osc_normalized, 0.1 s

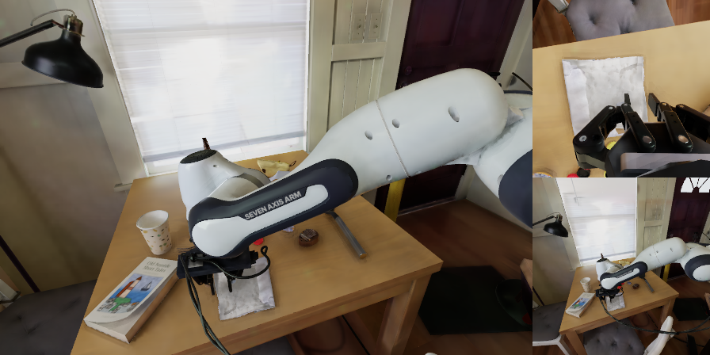R 775 132 25, -1 3 -100, 81 59 1, 36. Camera 469 435 536, 42 -78 -47, -89 -45 -6

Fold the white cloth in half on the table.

[0.000, 0.000, 0.000, 0.000, 0.000, 0.000, 0.18]
